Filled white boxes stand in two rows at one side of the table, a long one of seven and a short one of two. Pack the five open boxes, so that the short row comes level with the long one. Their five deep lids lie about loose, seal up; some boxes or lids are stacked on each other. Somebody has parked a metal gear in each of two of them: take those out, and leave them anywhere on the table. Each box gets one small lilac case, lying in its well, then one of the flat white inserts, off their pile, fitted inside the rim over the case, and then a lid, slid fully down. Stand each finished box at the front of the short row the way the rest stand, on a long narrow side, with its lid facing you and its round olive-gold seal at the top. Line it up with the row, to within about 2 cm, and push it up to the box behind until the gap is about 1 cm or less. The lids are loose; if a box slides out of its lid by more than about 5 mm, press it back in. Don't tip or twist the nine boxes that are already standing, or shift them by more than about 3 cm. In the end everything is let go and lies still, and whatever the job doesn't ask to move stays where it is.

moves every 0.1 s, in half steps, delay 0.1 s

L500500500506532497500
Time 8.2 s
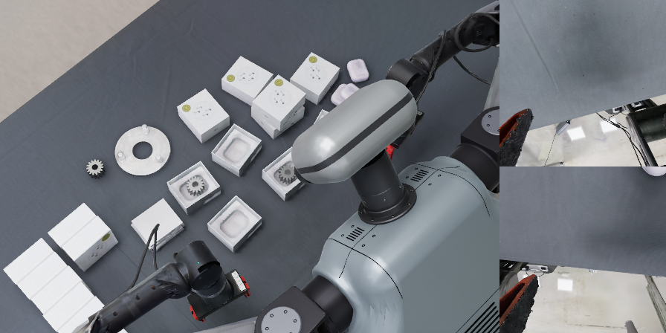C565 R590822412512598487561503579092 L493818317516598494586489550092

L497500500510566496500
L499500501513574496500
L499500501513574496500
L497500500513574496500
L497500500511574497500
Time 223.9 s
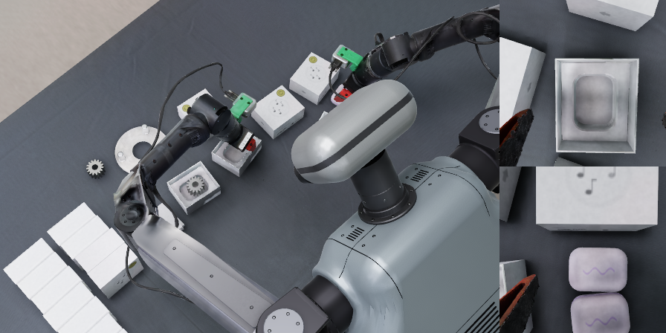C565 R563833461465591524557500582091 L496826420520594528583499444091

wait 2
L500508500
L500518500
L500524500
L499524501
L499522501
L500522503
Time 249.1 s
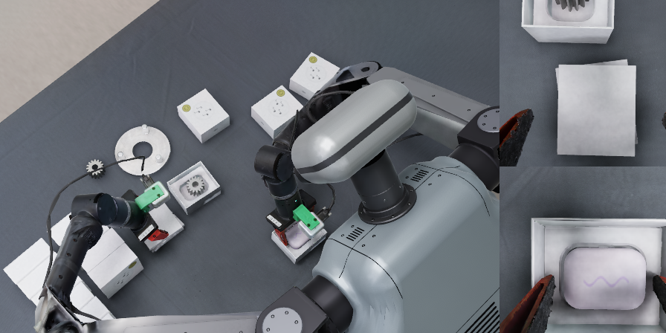C565 R533840365526591468424499435068 L450831371534590526561500421092

R500468500
R496464501
R496464501
R494464503
R493466501
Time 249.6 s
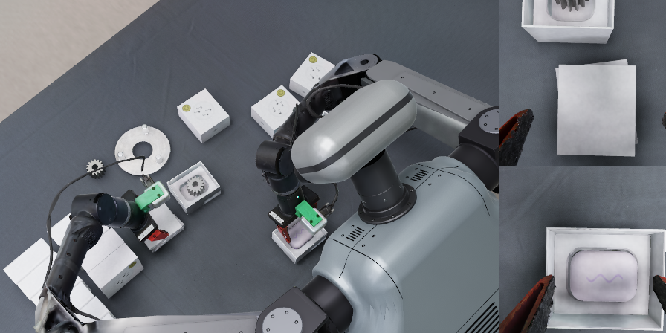C565 R533833365527591468424500434068 L450831371534590526561500421092

R493466501
R494464500
R494472500
R494474500501500501525
R496474499501500501525
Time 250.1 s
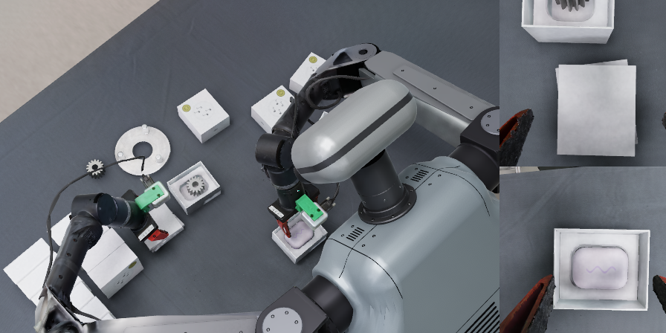C565 R533827366527591469424501435078 L450831371534590526561500421092

R496482499500498503514
R496490499
R497496497
R500496497
R497496497
R497496497
hold
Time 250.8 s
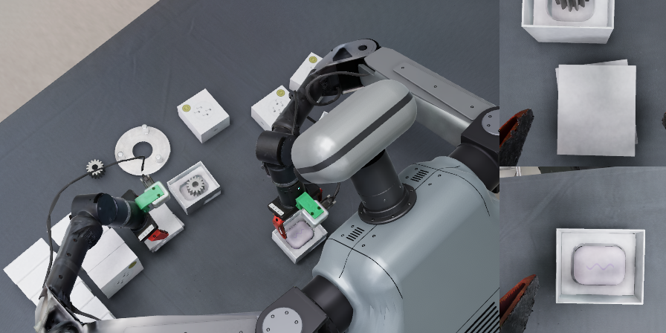C565 R533825366527591469424500435091 L450831371534590526561500421092

hold
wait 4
R493504513501510499500
R474512548504538496500
R449520600509576494500
R434528667513608493500
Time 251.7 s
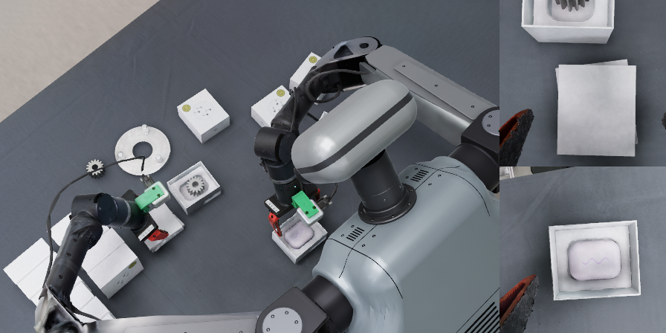C565 R528826370521591464411502454091 L450831371534590526561500421092

R434526724514626495500
R449518765514634497500
R474506785513632502500
R501494773510618504500
R521488731508594506500
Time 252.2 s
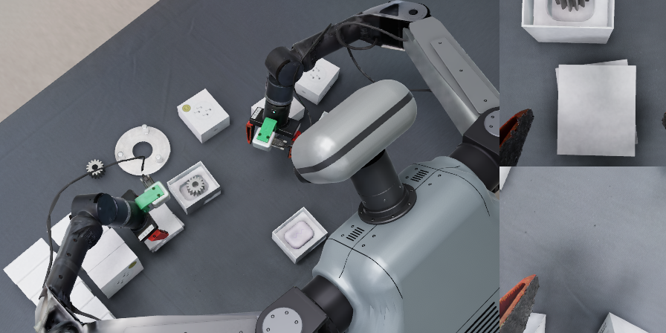C565 R515829425483594469417503556091 L450831371534590526561500421092

R528488655507560504500
R520494572504528501500
R508500523501508499500
R501502504
hold
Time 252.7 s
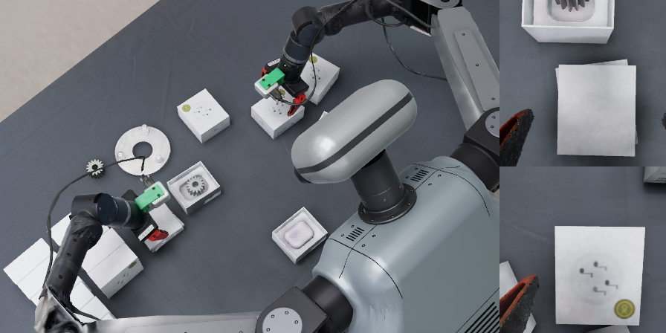C565 R518827445474594478435500576091 L450831371534590526561500421092

hold
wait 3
L500520500
L500558500
L501572496
L507544499
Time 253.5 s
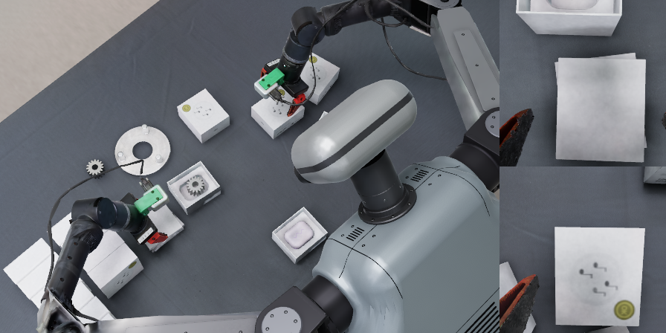C565 R518827445474594478435500576091 L450839370535590526562499421092

L504510504
L500498506
L499498504
hold
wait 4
L500500500500500500460
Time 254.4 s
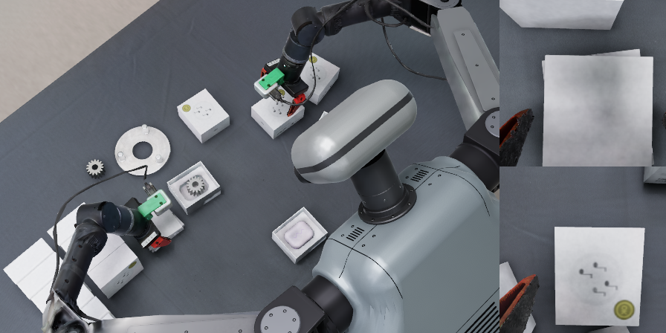C565 R518827445474594478435500576091 L450841370535590526561499421092

L500500500500500500460
L500500500500500500460
L500500500500500500460
L500500500500500500460
L500500500500500500460
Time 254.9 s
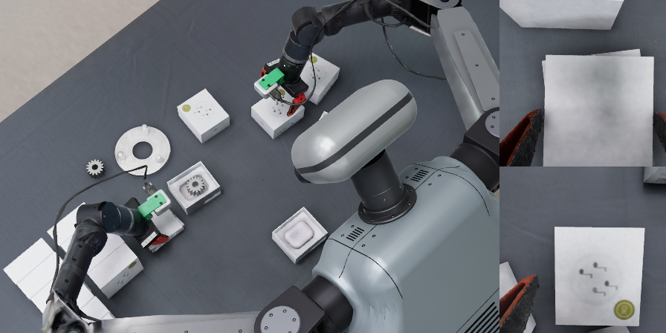C565 R518827445474594478435500576091 L450841370535590526561499421076

L500488500
L500476500
L500472497
L503486494
L503496492
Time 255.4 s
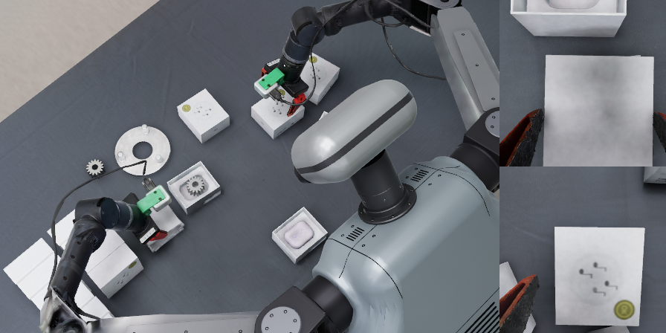C565 R518827445474594478435500576091 L450837371534590527561501420076

L504500493
L504500493
L503500492
L503500492
L501500496
hold
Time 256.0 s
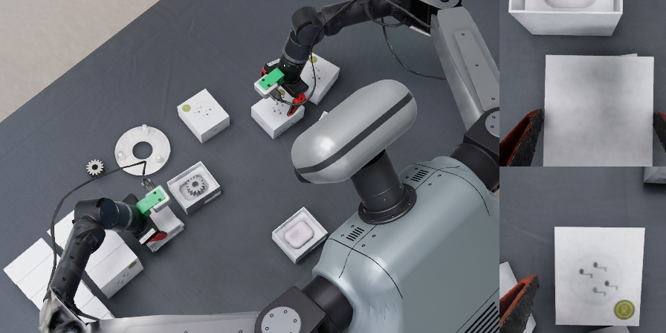C565 R518827445474594478435500576091 L450837371534590526561500421076

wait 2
L514478503499500499490
L544428508494502497490
L564388508493506498490
L552402505493508501490
L525456497496506501490
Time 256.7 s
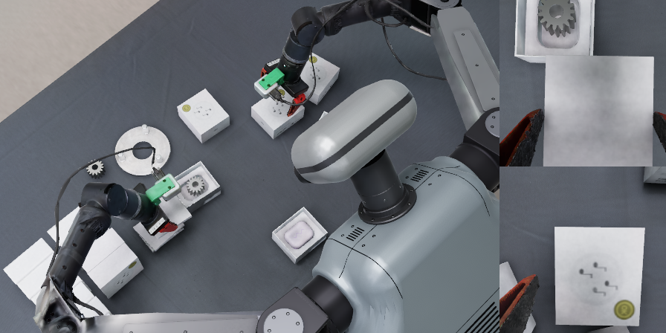C565 R518827445474594478435500576091 L459820371536591521560495420076

L507492499
hold
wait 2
L508504500
L524510499497500500490
L545520498493502501490
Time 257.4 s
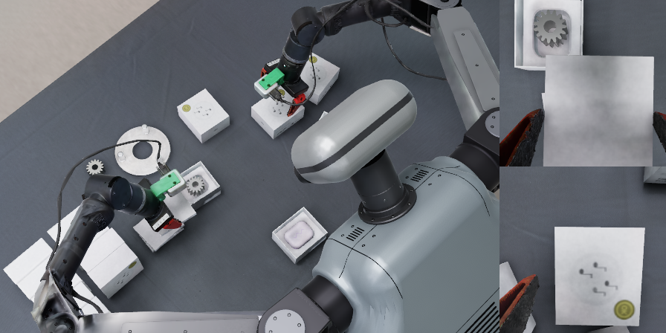C565 R518827445474594478435500576091 L461819370536591519560493420076

L567526497489506503490
L585530495487508504490
L599530496489508506490
L610530493491508506490
L617526492493508507490
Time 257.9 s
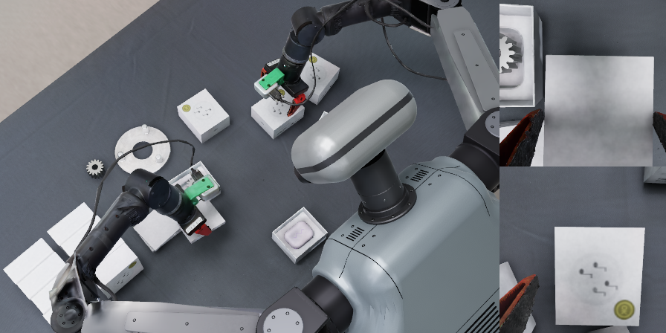C565 R518827445474594478435500576091 L481827368532594508559486421076

L620520489496506507490
L623512489501504504490
L620506489504502501490
L615498489506500500490
L609492489509500497490
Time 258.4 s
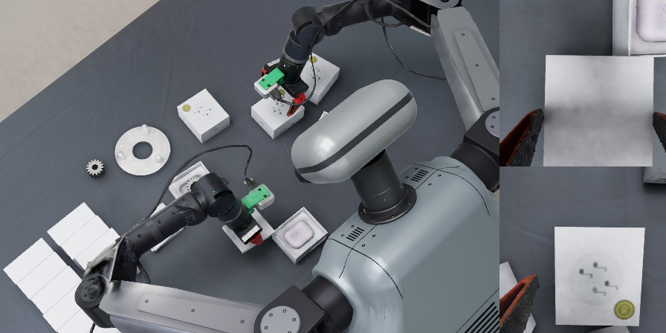C565 R518827445474594478435500576091 L509830364528596507562487422076

L601486489510498496490
L586484491510496496490
L569482494510498496490
L554484495509498494490
L534490498504498496490
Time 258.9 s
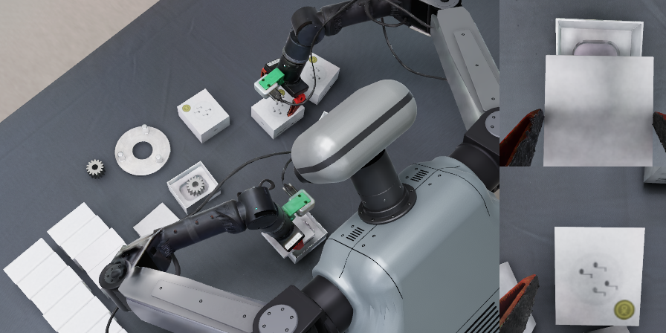C565 R518827445474594478435500576091 L528826361531594515565490425076

L514496500
L503498503
hold
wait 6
L503510506
L508528511501500499490
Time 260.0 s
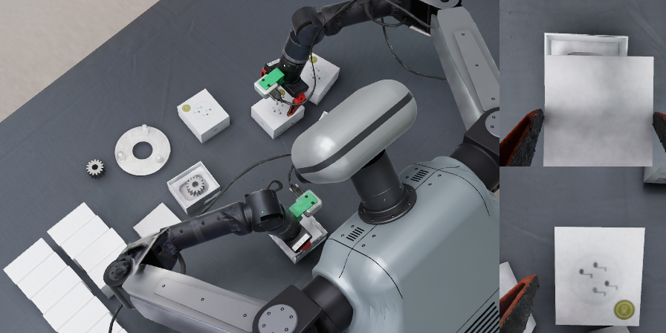C565 R518827445474594478435500576091 L530826361532593516565491425076

L513536513
L507522507
L503506506
hold
hold
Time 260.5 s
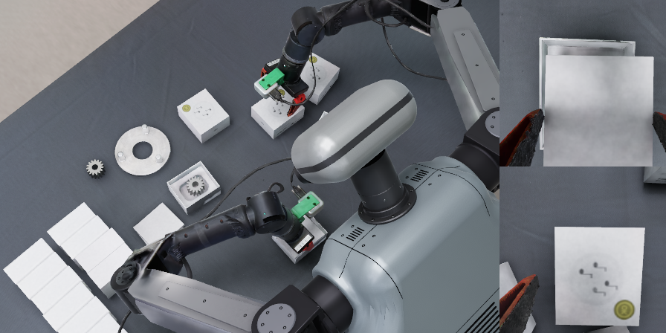C565 R518827445474594478435500576091 L532831362533593516565490425076

hold
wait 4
L501504501
L503510506
L506512509
L508514506
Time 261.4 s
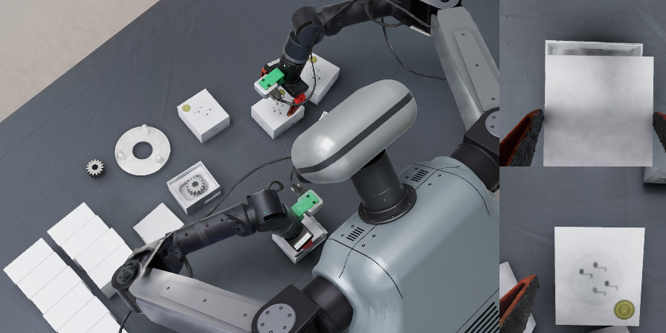C565 R518827445474594478435500576091 L531832364532593516565491425076

L508508506
L507504507
L506502509
L504502507
L506500506
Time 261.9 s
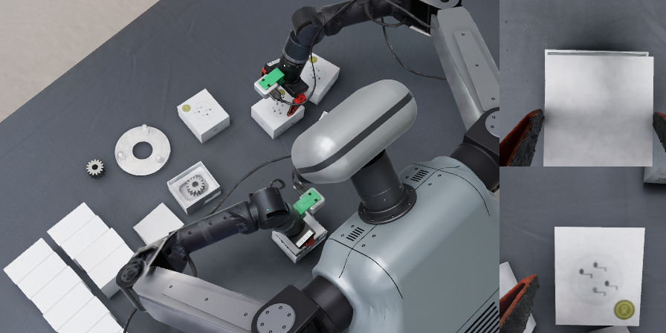C565 R518827445474594478435500576091 L533833366532593516565491425076

L504500507
L504502504504500501490
L503506500508500506490
L503508497510500507490
L507506493508502506490
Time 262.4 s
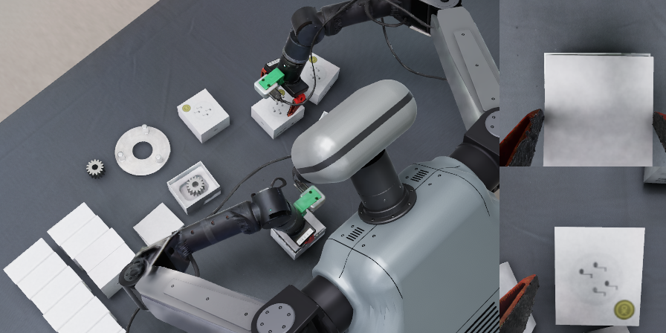C565 R518827445474594478435500576091 L532834368529594521566497425076

L507504493507502502490
L507502493504502496490
L503504492503500494490
L499504493503500494490
L500504492503500494490
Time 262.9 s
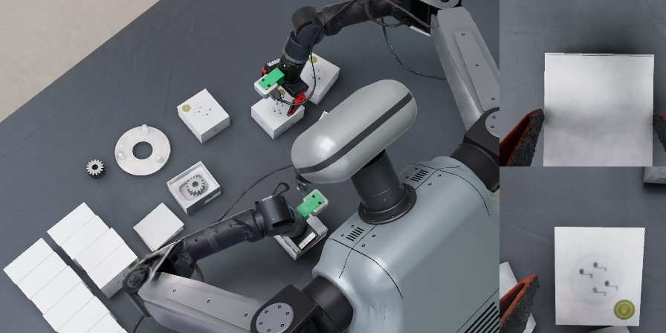C565 R518827445474594478435500576091 L533835367530592525565500424076

L499502493503500494490
L500500492503500494490
L499500493503498494490
L500500494501500496517
L500502494500500497517
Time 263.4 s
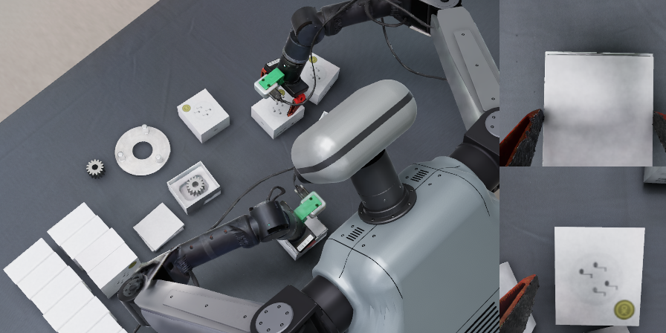C565 R518827445474594478435500576091 L533835367533590528565500424077

L500502494500500500514
L500502494
L501500496
hold
hold
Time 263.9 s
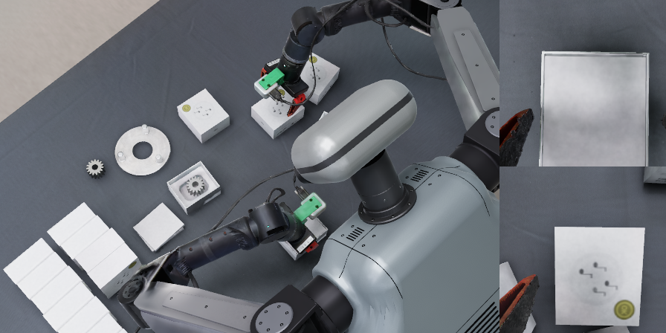C565 R518827445474594478435500576091 L533835366534590528565499424091

L499490499
L500476500
L499468501
L500478503
L503480500
L504474499
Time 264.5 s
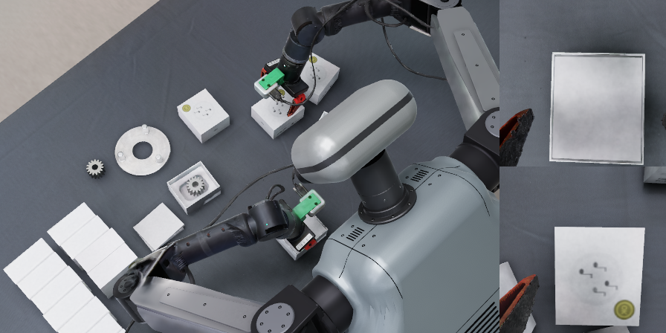C565 R518827445474594478435500576091 L533830366533590528565499424091

L504466501
L504468501
L504468501
L503476500
L503486500
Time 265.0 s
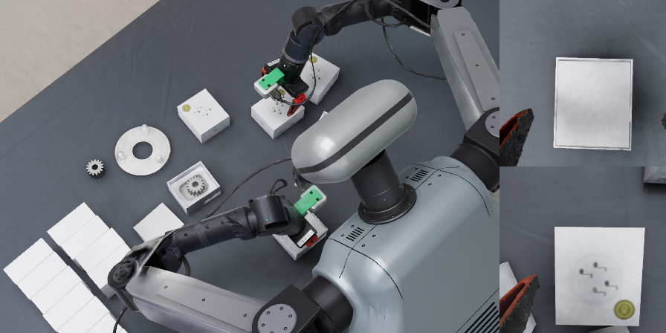C565 R518827445474594478435500576091 L532823367533590528565500424091

L506496497
L504498499
L504498499
L504498499
L504498499
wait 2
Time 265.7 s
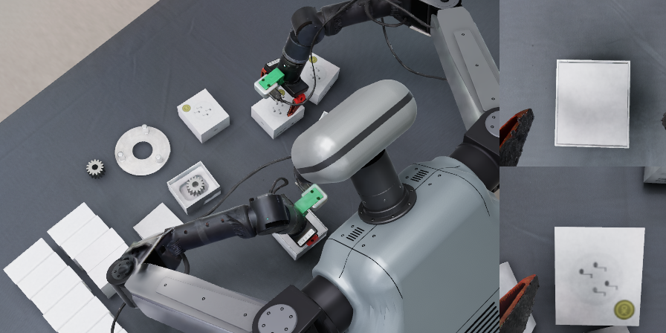C565 R518827445474594478435500576091 L533823366533590528565500424091

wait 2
L492502497499496499500
L466504485492486497500
L434508467485470493500
L400508452477454491500
L383506435475444488500
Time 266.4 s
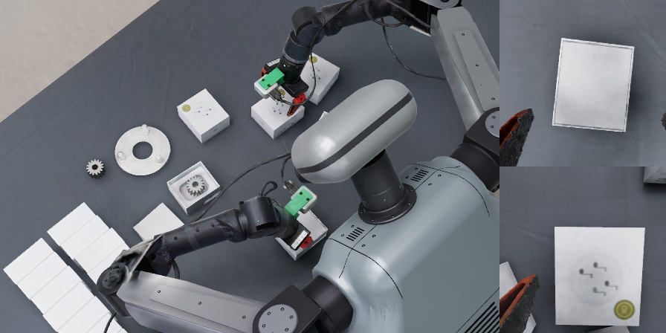C565 R518827445474594478435500576091 L524824361534591524577489437091

L376496428475436488500
L381490418475430486500
L392480421479428484500
L408476425482432484500
L424474434486440486500
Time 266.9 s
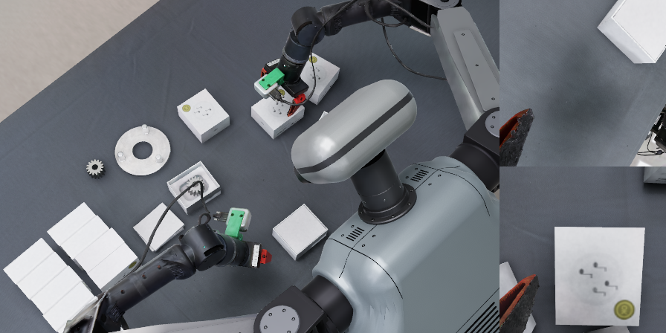C565 R518827445474594478435500576091 L500820343533591525594468491091

L444478448492452489500
L465486467496470493500
L483494486499486499500
L494498497
hold
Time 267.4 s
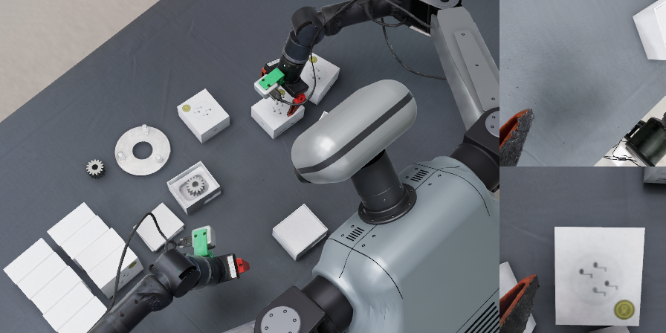C565 R518827445474594478435500576091 L493817336532590528592463515091

hold
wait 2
R501506499504500504500
R503514497507500507500
R506516494508498509500
R510522493508500509500
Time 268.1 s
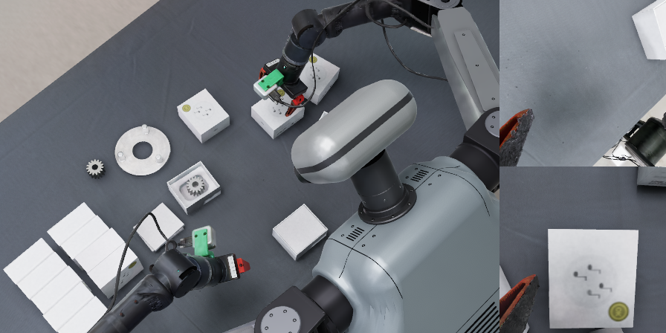C565 R517828445470594483435494576091 L493817336532590528592463515091

R510522493508500509500
R511524492508500509500
R510524493504500504500
R509524494
R506524497
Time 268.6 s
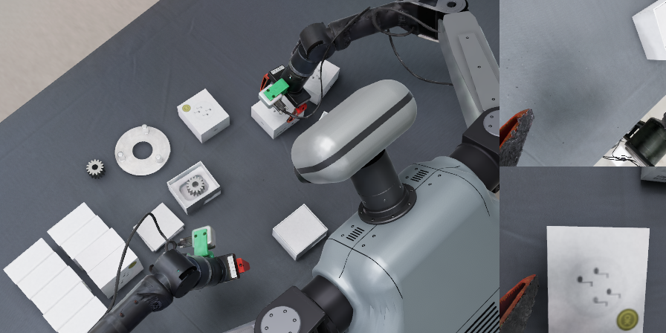C565 R518833444466593488436486575091 L493817336532590528592463515091

R503524497
R499518504
R494512508
R489506508
R489504506
